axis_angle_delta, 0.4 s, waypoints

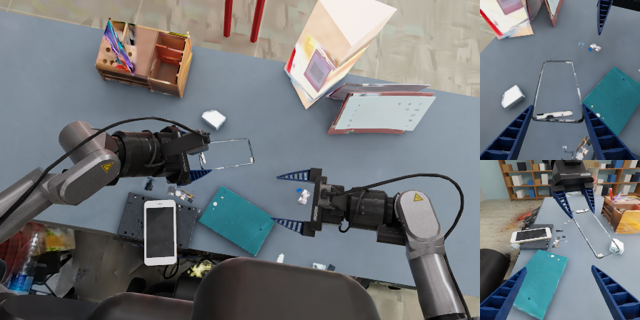R 290 -94 134, 0 95 -31, 100 0 0, 91. L 355 95 143, 29 -68 -68, -92 -40 1, 66. Camera 149 36 1037, 23 -3 -97, 16 -99 7

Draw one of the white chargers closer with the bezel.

right position: 0.0 0.0 0.0; rotation: -0.81 0.09 0.58 0.1; gripper: 9.2
left position: -2.8 -1.5 -0.2; rotation: -0.59 -0.13 -0.79 15.2; gripper: 5.0
